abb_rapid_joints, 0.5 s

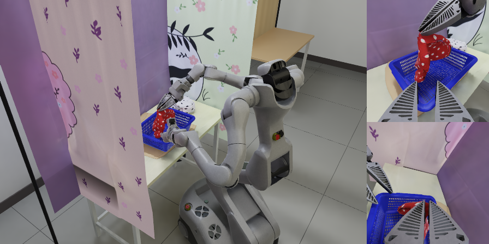R joints -19 -10 -51 -83 -4 -24 59, 421 257 252, 13 79 -59, 89 16 42, 8. L joints 117 28 -32 -145 -33 45 -17, 295 293 158, 80 -27 -53, -33 -95 -1, 44. Base. Camera -993 1107 1282, 67 -48 -56, -59 -81 0
T_ROB_R: MoveAbsJ [-18.7,-10.4,-51.0,-83.2,-4.2,-23.8,59.0], vmax, fine, tool0;
T_ROB_R: g_MoveTo 8.2;
T_ROB_L: MoveAbsJ [116.7,27.7,-32.3,-145.3,-32.8,45.1,-17.2], vmax, fine, tool0;
T_ROB_L: g_MoveTo 43.8;
Set_base [0.0,0.0,0.0];

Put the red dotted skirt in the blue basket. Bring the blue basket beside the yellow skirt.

T_ROB_R: MoveAbsJ [-17.4,-6.7,-56.2,-73.2,-3.6,-17.8,56.5], vmax, fine, tool0;
T_ROB_R: g_MoveTo 0.0;
T_ROB_L: MoveAbsJ [115.1,21.1,-28.8,-149.9,-32.8,50.3,-5.8], vmax, fine, tool0;
T_ROB_L: g_MoveTo 45.7;
